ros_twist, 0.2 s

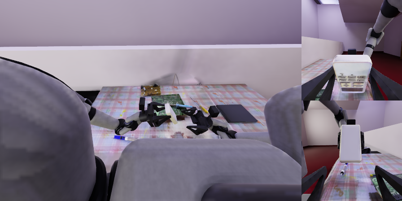R 297 -122 167, 0 97 25, 100 0 0, 89. L 297 -16 230, -1 -94 35, -100 1 0, 58. Base. Camera 60 60 547, 69 1 -72, 1 -100 0

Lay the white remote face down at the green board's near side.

right_twist: {linear: {x: 0.000, y: 0.000, z: 0.000}, angular: {x: 0.00, y: 0.00, z: 0.00}}
right_gripper: {position: 0.090}
left_twist: {linear: {x: 0.001, y: -0.003, z: 0.007}, angular: {x: -0.01, y: -0.01, z: 0.00}}
left_gripper: {position: 0.042}
cmd_vel: {linear: {x: 0.000, y: 0.000}, angular: {z: 0.00}}
